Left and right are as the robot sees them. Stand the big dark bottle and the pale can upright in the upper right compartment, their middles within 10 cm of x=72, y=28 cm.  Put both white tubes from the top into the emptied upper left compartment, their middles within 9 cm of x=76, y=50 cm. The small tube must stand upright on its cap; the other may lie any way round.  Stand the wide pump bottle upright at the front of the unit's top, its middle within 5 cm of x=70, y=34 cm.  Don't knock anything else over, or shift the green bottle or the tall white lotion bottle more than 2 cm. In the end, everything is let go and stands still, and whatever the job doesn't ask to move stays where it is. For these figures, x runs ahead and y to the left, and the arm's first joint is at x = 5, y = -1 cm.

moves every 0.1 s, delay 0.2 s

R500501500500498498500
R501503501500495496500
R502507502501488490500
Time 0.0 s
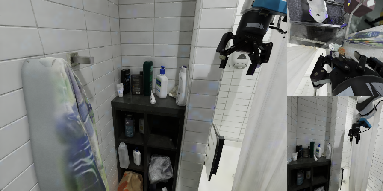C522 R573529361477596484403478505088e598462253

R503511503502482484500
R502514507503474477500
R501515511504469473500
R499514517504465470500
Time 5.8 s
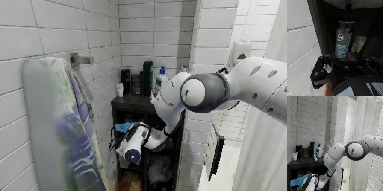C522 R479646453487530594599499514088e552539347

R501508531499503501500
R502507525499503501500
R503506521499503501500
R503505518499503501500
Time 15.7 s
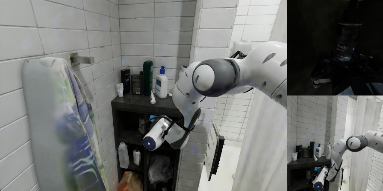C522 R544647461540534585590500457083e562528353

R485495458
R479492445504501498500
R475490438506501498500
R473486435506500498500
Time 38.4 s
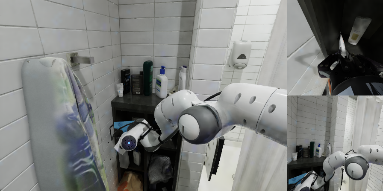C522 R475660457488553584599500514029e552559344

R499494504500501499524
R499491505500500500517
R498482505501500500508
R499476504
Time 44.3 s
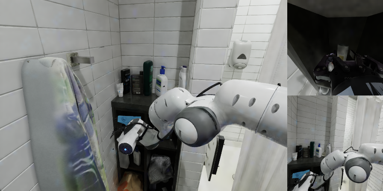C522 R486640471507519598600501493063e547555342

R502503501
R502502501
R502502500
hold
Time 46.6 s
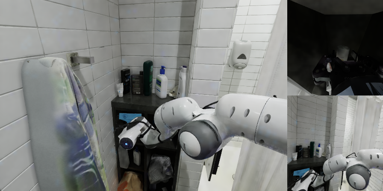C522 R488641477508521597600500492072e552567341

hold
hold
hold
hold
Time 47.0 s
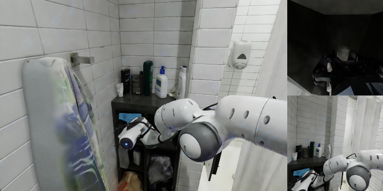C522 R488641477508521597600500492072e552568341

hold
R500500499500500500460
R500500499500500500460
R500500499500500500460
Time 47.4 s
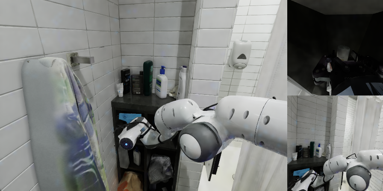C522 R488641477508521597600500492072e553568341

R500500499500500500460
R500500499500500500460
R500500499500500500460
R500500499500500500460
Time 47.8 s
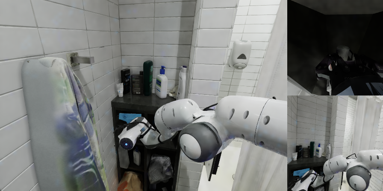C522 R488641477508521597600500492047e553568341

R500500499500500500460
hold
hold
hold
hold
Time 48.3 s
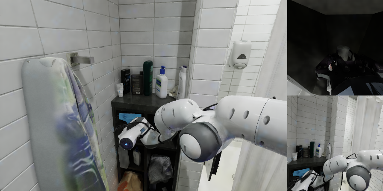C522 R488641477508521597600500492047e552568341

hold
R501500501
R500500500
hold
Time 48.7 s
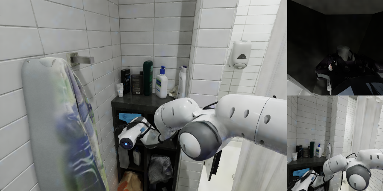C522 R488641477508522597600500492047e552567341

R499496495
R497492490
R496486479
R495480470
R496474463
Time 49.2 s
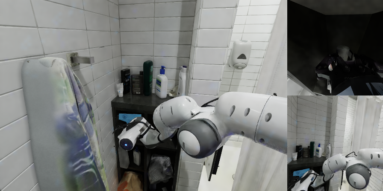C522 R487641476508521597600501492047e551563342

R498469458
R500470452
R501473446
R501479441
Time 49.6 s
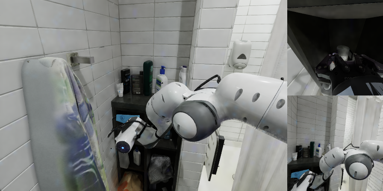C522 R485637466508521597600501491047e544547340

R500483437501497499490
R503487434501498499490
R506488434
R524491437501503499490
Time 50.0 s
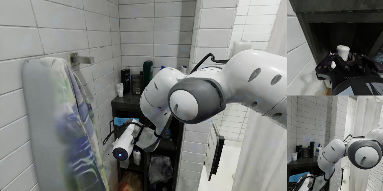C522 R485634450509522597600500491047e539531335

R540493441501507500490
R555496447500511500490
R561498450500513500490
R558497473500512500490
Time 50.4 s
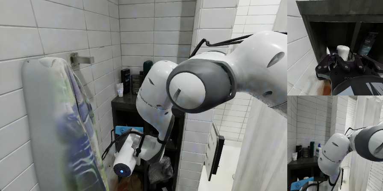C522 R494635432513521597599500487047e536521329

R553495493500510501490
R535493509500507501490
R522493518500505501490
R506493515500503501490
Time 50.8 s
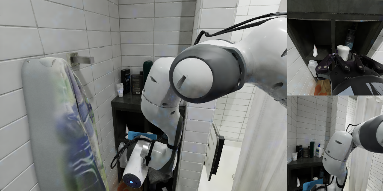C522 R514636423525520595597499475047e537515327

R494496509
R487497504
R485498503
R485498503
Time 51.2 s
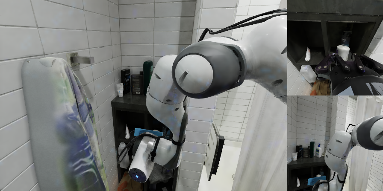C522 R522635427529520594596499471047e539514330

R485498503
R486499503
R489500502
R493501502
R497502502
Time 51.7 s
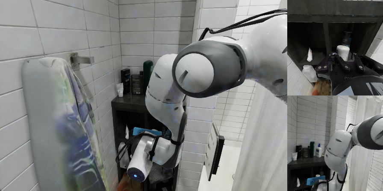C522 R519634427528520594596500471047e539513329

R500503502
R502504501
R502504501
R502503501
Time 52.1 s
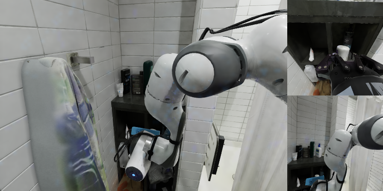C522 R517634427528520594596500472047e539513329

R501503500
R500502500
hold
hold
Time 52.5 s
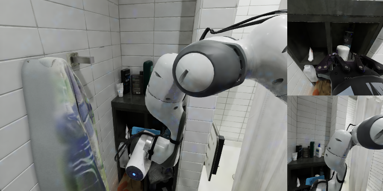C522 R518634428528521594596499472047e539513330

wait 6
R503500503500498500490
R507501506499496500490
R515504516499491499490
R522506524498487499490
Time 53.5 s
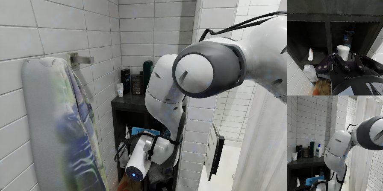C522 R518635428528521594596499471047e539514330

R525507531498488499490
R524507534498490500490
R515507533499493501490
R507508532500495502490
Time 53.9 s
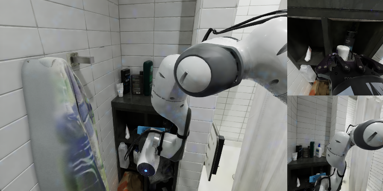C522 R524637435520522596598496480047e542514333

R499510524500497502490
R496512518500497502490
R495511510500497502490
R495508506500497501490
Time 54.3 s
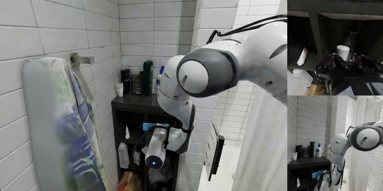C522 R528638444518522596598496483047e545517337

R496504504500497501490
R497502503500497501490
R497501503500497501490
R497500503500497501490
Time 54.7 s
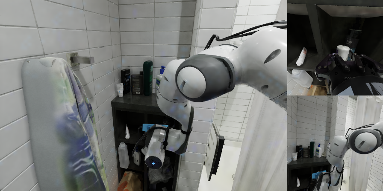C522 R527640446518522596598496483047e544519338

R498500502
hold
hold
hold
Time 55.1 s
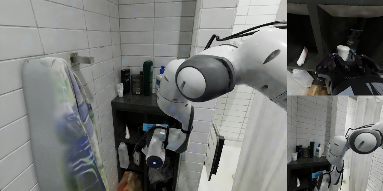C522 R527640446515523596599496485047e544519338

hold
hold
hold
R500499499500500500526
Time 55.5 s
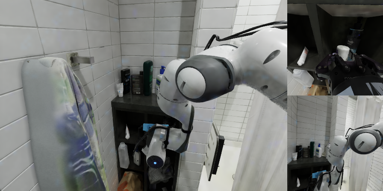C522 R527640446515523596599497485047e544519338

R500498499500500500526
R500498499500500500526
R501498499500500500520
R501496493500500500511
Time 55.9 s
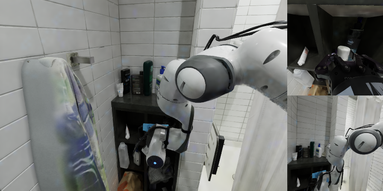C522 R527640446515523596599497486053e544519338

R502494486
R499493467501500501500
R497491450
R480472447498498502500
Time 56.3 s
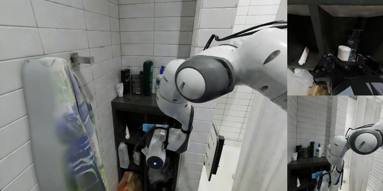C522 R526641445514523596599498486073e544519337

R465454449495495502500
R452433462491493502500
R448421473488491501500
R450414485485489499493
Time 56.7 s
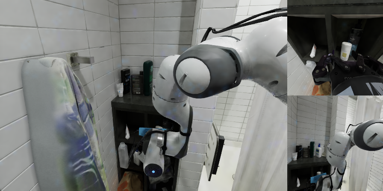C522 R517637433508525597600500492073e542512331

R454412494485488497493
R460412503486487496487
R464414509487486496492
R465417517488485496485
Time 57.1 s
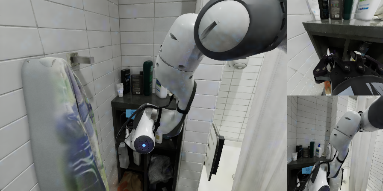C522 R498613430495537593600501504065e548493325

R463420523489484497492
R463442536492484497491
R463464546494483497500
R467491553497484498500
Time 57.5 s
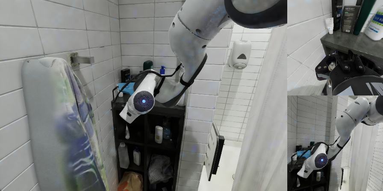C522 R486588436482548586598501520049e558483323

R468511557498486498500
R468523558500486499500
R466527558500486499500
R469522550501488500500
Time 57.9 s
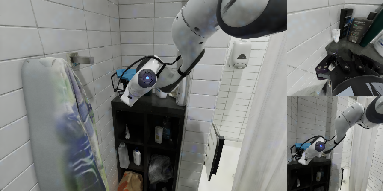C522 R479581449471551581594500534046e559488330

R474515542501490501500
R480507529501493501500
R485501519501495501500
R489498512501497501500
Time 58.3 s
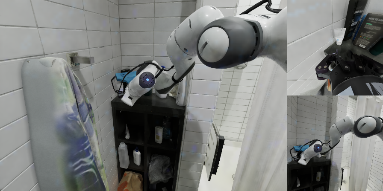C522 R473588460464552577590499543046e557503341

R493497509
R496497507
R498498506
R499499505
